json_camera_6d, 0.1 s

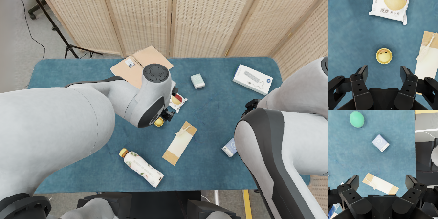R 253 69 551, -1 37 93, -10 92 -37, 85. L -27 26 770, -2 38 93, 88 44 -16, 59. Camera 840, 2 -38 -93
{"right": {"position": [0.253, 0.069, 0.551], "rotation": [0.995, 0.094, -0.027, -0.097, 0.924, -0.371], "gripper": 0.085}, "left": {"position": [-0.027, 0.026, 0.770], "rotation": [0.469, -0.815, 0.341, 0.883, 0.440, -0.164], "gripper": 0.059}}

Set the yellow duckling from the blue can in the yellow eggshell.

{"right": {"position": [0.253, 0.069, 0.551], "rotation": [0.995, 0.094, -0.027, -0.097, 0.924, -0.371], "gripper": 0.085}, "left": {"position": [-0.026, 0.024, 0.770], "rotation": [0.468, -0.815, 0.342, 0.883, 0.439, -0.165], "gripper": 0.059}}
